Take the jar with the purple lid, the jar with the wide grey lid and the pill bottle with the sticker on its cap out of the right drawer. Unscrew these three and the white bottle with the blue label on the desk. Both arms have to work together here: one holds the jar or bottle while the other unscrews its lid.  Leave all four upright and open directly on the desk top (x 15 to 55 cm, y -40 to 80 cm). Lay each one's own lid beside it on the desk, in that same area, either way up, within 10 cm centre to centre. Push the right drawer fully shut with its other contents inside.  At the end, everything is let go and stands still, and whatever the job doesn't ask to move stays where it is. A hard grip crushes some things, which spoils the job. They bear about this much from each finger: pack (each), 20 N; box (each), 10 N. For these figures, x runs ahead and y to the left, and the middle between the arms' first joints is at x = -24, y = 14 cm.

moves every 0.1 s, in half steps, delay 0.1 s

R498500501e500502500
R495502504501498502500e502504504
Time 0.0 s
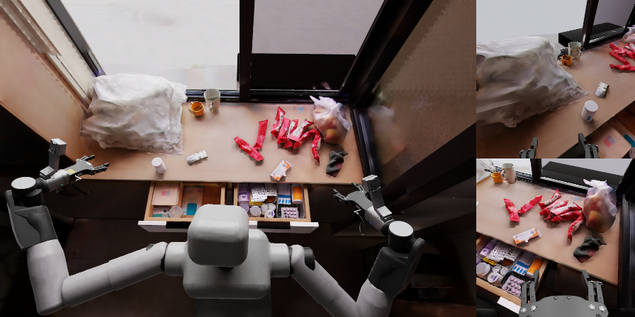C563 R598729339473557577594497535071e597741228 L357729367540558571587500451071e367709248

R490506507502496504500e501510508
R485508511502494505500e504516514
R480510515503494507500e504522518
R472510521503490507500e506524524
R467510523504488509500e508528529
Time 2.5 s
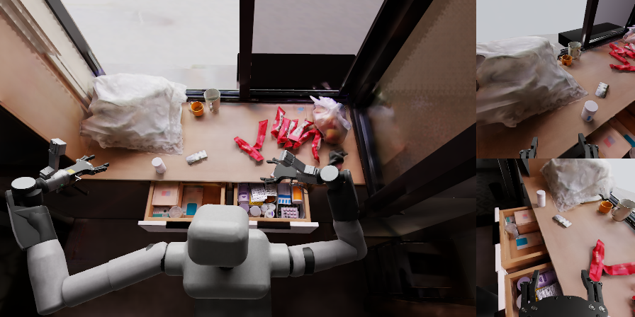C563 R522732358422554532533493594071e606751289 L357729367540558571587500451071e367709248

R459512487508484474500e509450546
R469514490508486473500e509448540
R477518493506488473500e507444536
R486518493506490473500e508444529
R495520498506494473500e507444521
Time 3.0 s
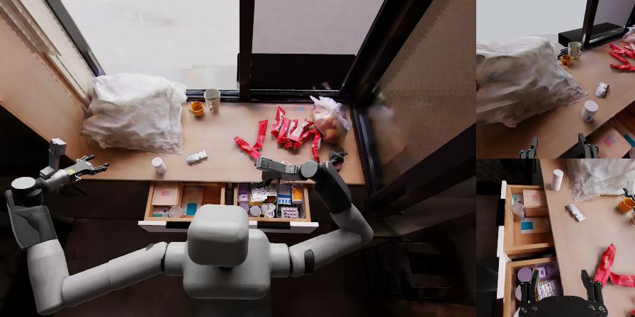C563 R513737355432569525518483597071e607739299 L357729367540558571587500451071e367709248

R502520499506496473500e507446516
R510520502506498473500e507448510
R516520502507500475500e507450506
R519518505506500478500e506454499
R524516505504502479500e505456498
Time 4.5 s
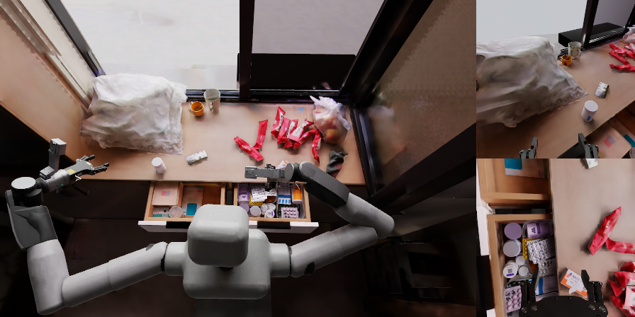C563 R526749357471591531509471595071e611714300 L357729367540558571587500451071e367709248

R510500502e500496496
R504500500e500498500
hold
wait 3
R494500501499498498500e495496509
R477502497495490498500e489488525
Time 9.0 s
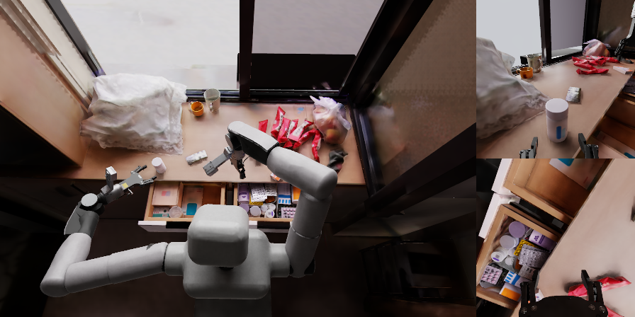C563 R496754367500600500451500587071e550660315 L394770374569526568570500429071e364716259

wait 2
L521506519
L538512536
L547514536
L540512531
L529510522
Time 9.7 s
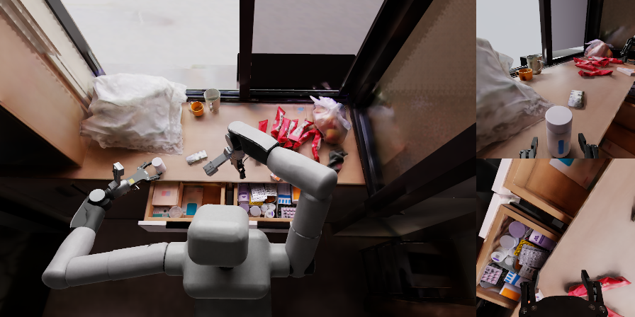C563 R496754367500600500451500587071e550660315 L401772380568526568571501429071e363717264

L523510518
L512508508498502501460
L505506502498502501460
L499504498500500500460
L499504498500500500460
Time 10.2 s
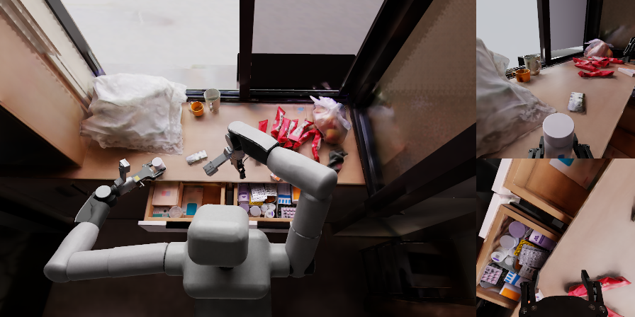C563 R496754367500600500451500587071e550660315 L405773383569526567570500428045e363717268

L497504499500500500460
L497504499498500501460
L503490497
L507474497
L529470492502508499490
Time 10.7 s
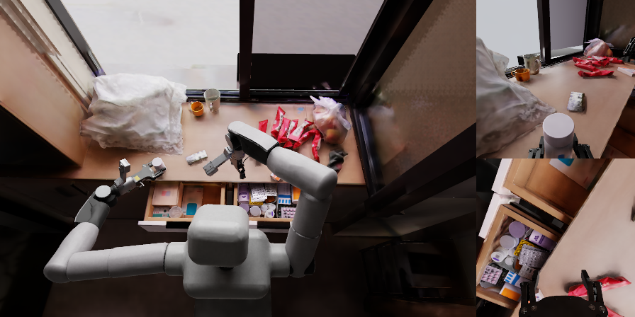C563 R496754367500600500451500587071e550660315 L405772383569527567570500428045e363717267

L547472488504514500490
L562486481503520501490
L567490479502520499490
L572494479502520499490
L574494478502522499490
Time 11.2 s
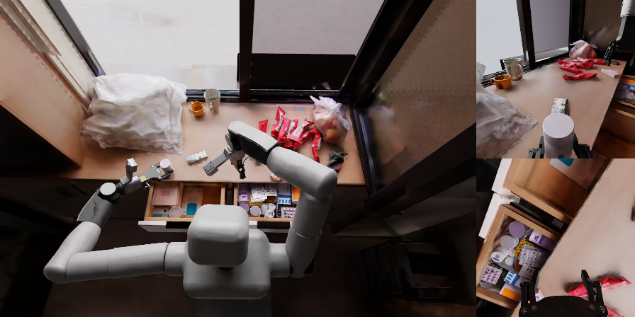C563 R496754367500600500451500587071e550660315 L418769379577527558560500420045e363717268

L574496478502522499490
L571496477502520499490
L571496477500522500490
L572498479500522500490
L573496483502524499490
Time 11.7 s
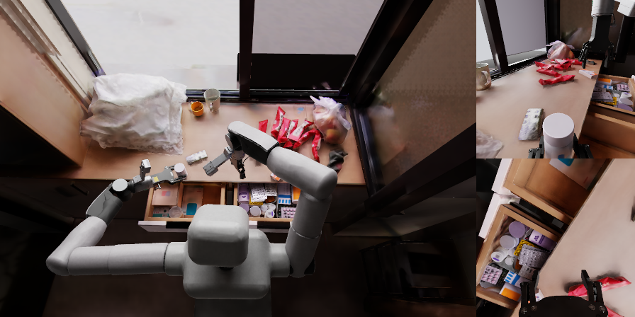C563 R496754367500600500451500587071e550660315 L435769373586527543545500411045e362718273

L573496483502524499490
L574496485502524499490
L575496487502524499490
L574496489502524499490
L571496493502524499490
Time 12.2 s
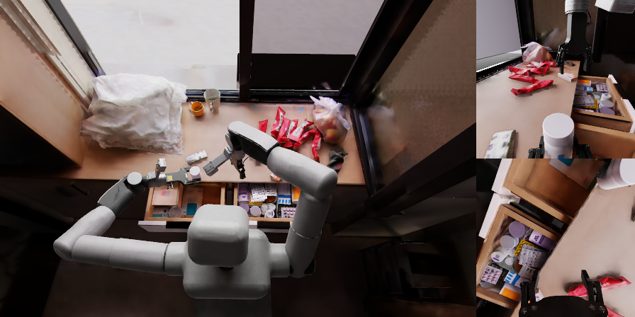C563 R496754367500600500451500587071e550660315 L453770369593526525526500403045e363719285

L572496494502524499490
L574496498502524499490
L572496501500526500490
L571496503500526500490
L570494506502528499490
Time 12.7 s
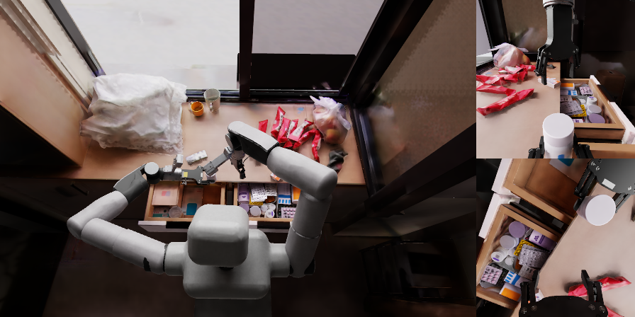C563 R496754367500600500451500587071e550660315 L470770368596526504505500400045e368720301

L572494505502530499490
L573494503502522499490
L572496499502514499490
L566496495502510499490
L557494495501508497490
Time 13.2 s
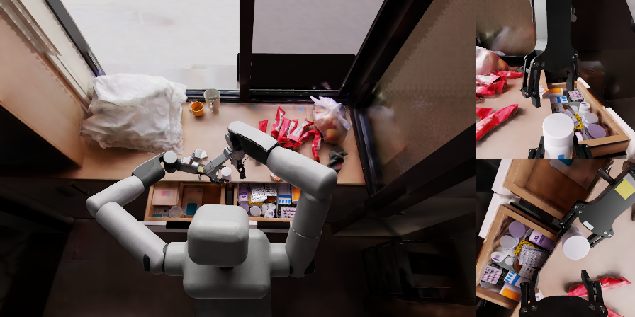C563 R496754367500600500451500587071e550660315 L488770368595526486486500401045e378722318

L544492496499506498490
L534480498
L530466500
L522458499
L513460501
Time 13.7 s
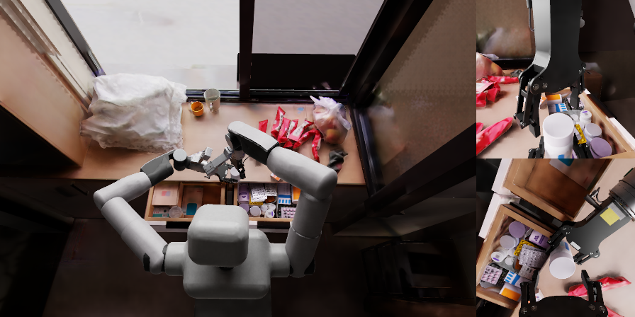C563 R496754367500600500451500587071e550660315 L497766367595526483482499402045e382722323

L505474502
L503486501
L501494502
L501494502
L501494502
L501494502
L501494502
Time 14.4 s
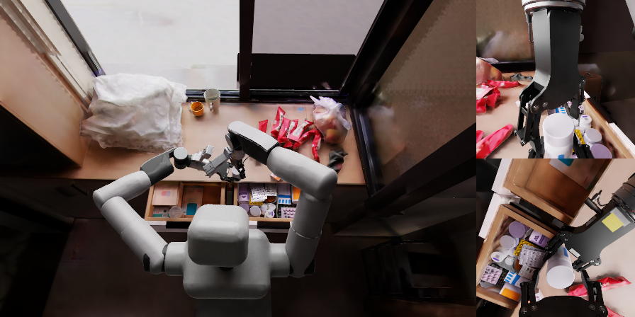C563 R496754367500600500451500587071e550660315 L498763367595526483482500402045e382720323

hold
hold
hold
hold
R501500502500500500486
R503502503500500500486
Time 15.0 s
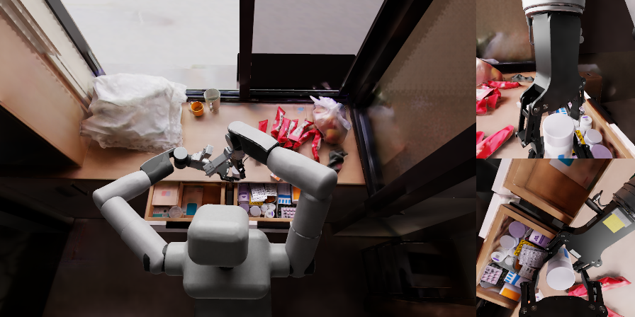C563 R496754367500600500451500587068e550660315 L498762367595526483482500402045e382720323

R503502501500500500460e518512512
R502502499500500500460e518512512
R497502497499500503460
R497502497499498503460
R497502497499498503460
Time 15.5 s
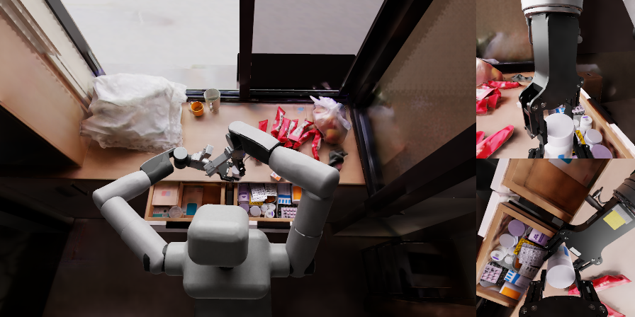C563 R497754368501600500451500587046e552661317 L498762367595526483482500402045e382720323

R497500497498500501460
R497500499498462501490
R497500499500424500490
R497500499498410501490
R497498499498410501490
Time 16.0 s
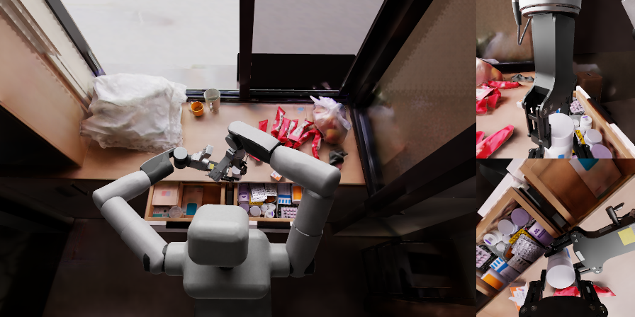C563 R496754368501600500423500564046e553662318 L498762367595526483482500402045e382720323

R497498499498412501490
R497500499498412501490
R497500499498412501490
R499500498499412503490e504508509 L497502503
R499500498499412503490e507512510 L497502503
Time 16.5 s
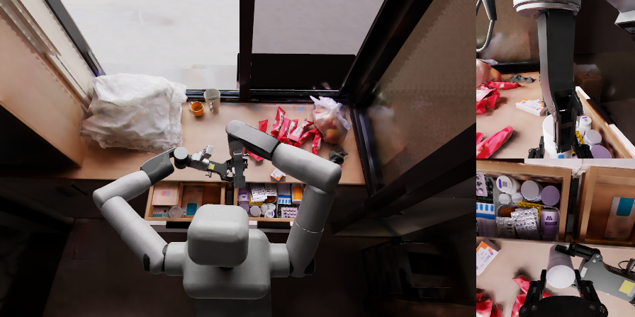C563 R496754368500600500401500486046e556667323 L498762366595526482482500402045e382720323

R502498499500414500490 L497502503
R502490499499450498490 L497502503
R502482499498488501490 L497502503
R503474501 L497502503
R503472501 L497502503
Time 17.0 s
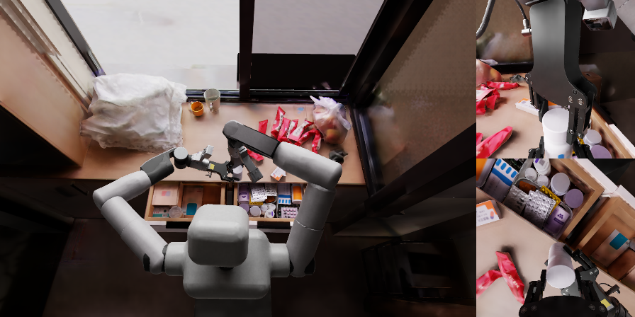C563 R495751368500600500417500444046e559671325 L498762366595526482482500402045e382720323

R503486501 L497502503
R502494505 L500502496
R504498505 L502502495
R504498505 L500500496
R505498507 L500500496
R505498507
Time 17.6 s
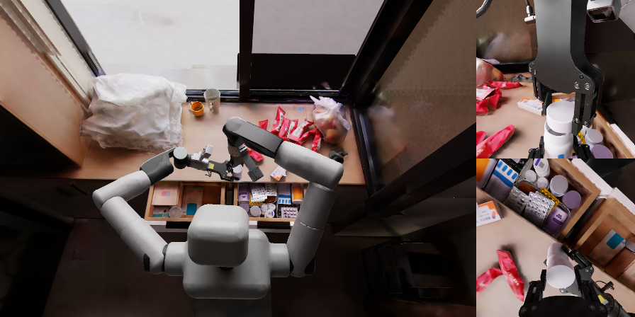C563 R495748367500600499418499443046e560672326 L498762367595526483483500402045e382720323

R502500504
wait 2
R507498512500510500490 L494502511500496500490
R513498520500520500490 L487502521500490500490
R518498527501526497490 L484500529500486500490
R518498525501526497490e472466477 L484500529500486500490
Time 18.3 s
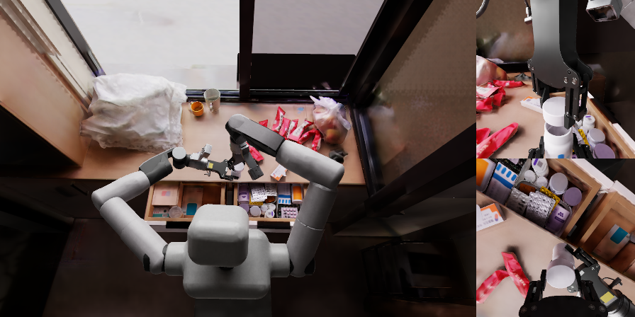C563 R497748370499600499413499451046e560672326 L497762369596526487486500401045e381720322

R516498526502526499490e467464475 L485500526500484500490
R520494530503526497490 L485500526500484500490
R516496530501528497490 L485500526500486500490
R514498531501528497490 L486498528500486500490
R511498530502528499490 L484498527500486500490
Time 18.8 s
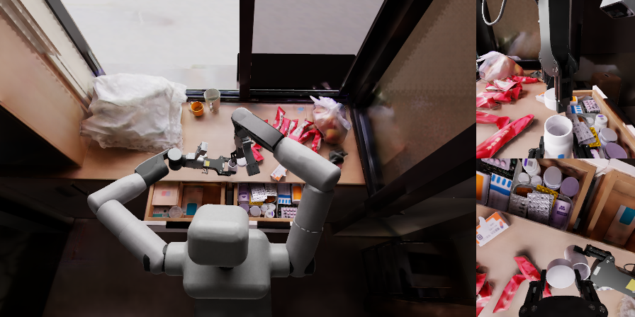C563 R501747377500600499404499473046e555667323 L493763376597526499499500400045e378720319

R510498528502528499490 L484498527500486500490
R508500529501528497490 L484498529500484500490
R505500531499530498490 L485498526500484500490
R501502528499534498490 L485498526502486499490
R501504528501538497490e491516515 L485498526502486499490
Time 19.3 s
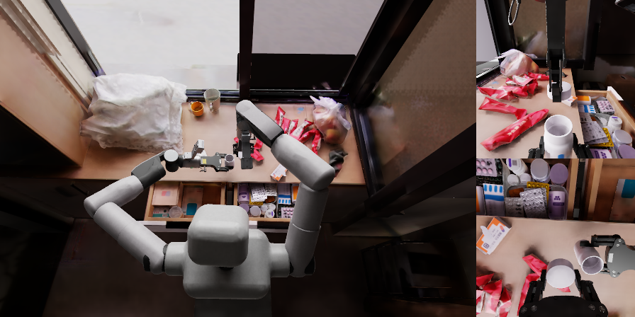C563 R502747384500600500400500500046e551667324 L489763383596526511512500401045e376720316

R498504525502538499490e495518518 L484498527500486500490
R490504522499538503490 L484500527499486498490
R492502526498538501490 L484498529500484500490
R488504527499538498490 L485498526500484500490
R490506526501538497490 L485496526500486500490
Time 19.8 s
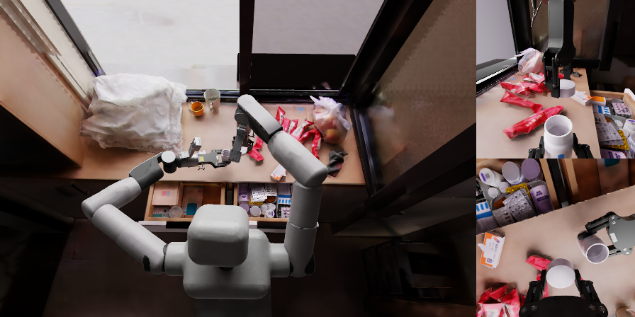C563 R501747390499600499406499535046e546670327 L485763389594526524524500403045e375720314

R490506526503538497490 L485496526502486499490
R488510523501538497490 L484496529502486499490
R489518520499538498490e468512507 L485498526499486498490
R492522517499532498490 L484498527499486498490
R490526513499528498490 L484500527500486500490
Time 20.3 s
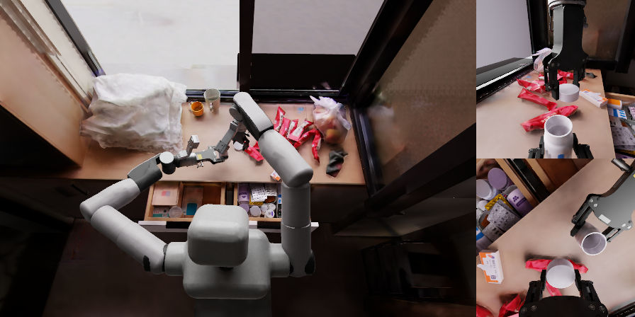C563 R498749396499600500424499564046e537671328 L481762396590526535536500407045e374720313

R489528509499516498490 L484498527500486500490
R491530509 L485498526500486500490
R492532508 L485498526500484500490
R493532505 L485498526500484500490
R495532502e516528521 L485502526502482499490
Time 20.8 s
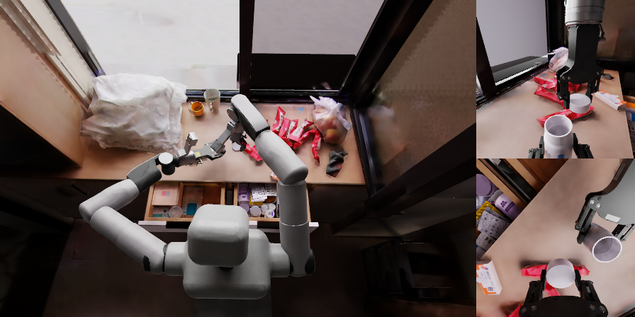C563 R496756399499600500430500572046e536676331 L477762402585526546548500412045e374720312

R495532502e521530523 L485506526502480499490
R488532497 L490514517499488498490
R493532499 L492520512
R496532502 L494526511
R496532502e514530518 L496530506
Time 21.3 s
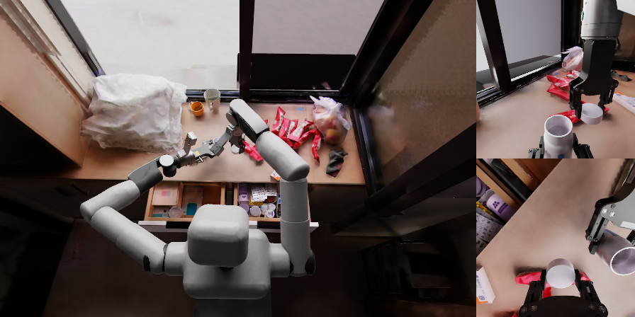C563 R495763400499600500430499572046e538681334 L474765407580526555557500418045e374721312

R497534499e520534520 L501532502
R489534494 L500532500
R492534497 L500528500
R496532500 L499524503
R497532499e508528514 L501512502
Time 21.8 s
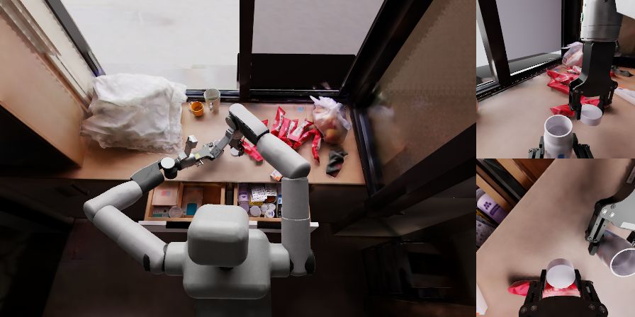C563 R494770400499600500430499572046e541686337 L474772407580526555556500417045e375723314

R497532499e511532515 L501506502
R491532495
R494532496
R496530500
R497528499
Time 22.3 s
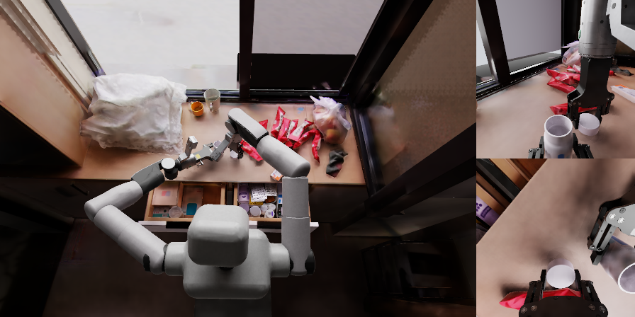C563 R493778400500600500430500572046e542691340 L474773408580526555556500417045e375724314

R497518499
R499508498
R500502500499500498514 L498502501500500500515
R500502500499500498514 L498500501500500500515
R498490501500500500513e505504502 L491494495500500500514
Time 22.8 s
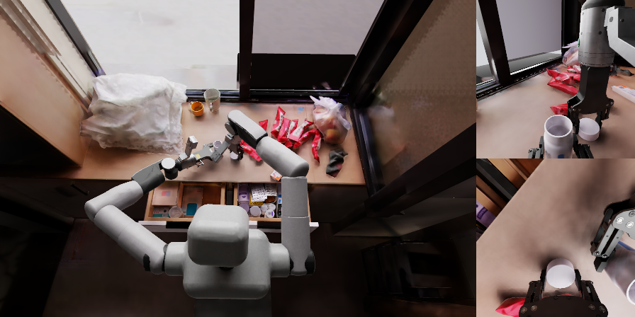C563 R493780400500600500430500572051e541693340 L474773408580525555557500418051e375724314

R499478498e509498500 L486484489
R497472497 L483476486
R499470498 L483474486
R499470494 L481474487
R500470489 L481474487
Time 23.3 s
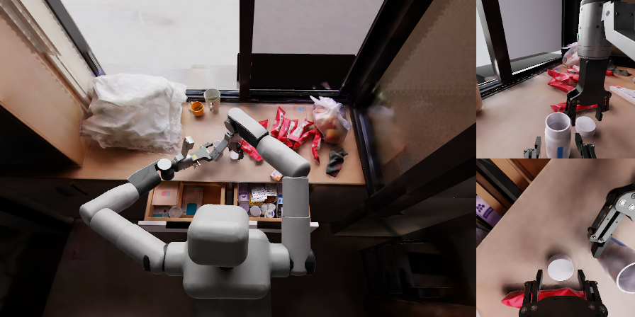C563 R493775400500600500430500572059e543691340 L470770405579526555557500418060e373722310

R500472485 L481474487
R499472483 L483474486
R501474482 L482474488
R501474482 L482472488
R500482489 L490480493
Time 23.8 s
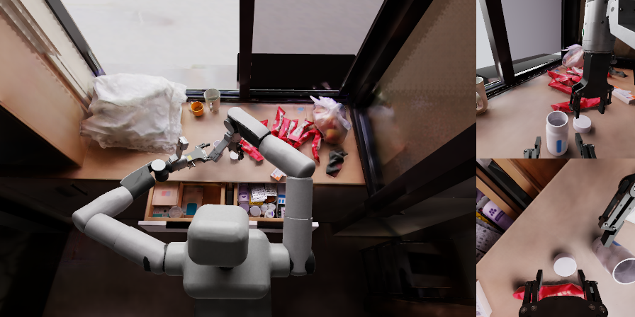C563 R493770396500600500430500572059e545687338 L465766402579526555557500418060e369720304

R498490496 L498486496
L501492497
L500492500
L502492499
L502492499
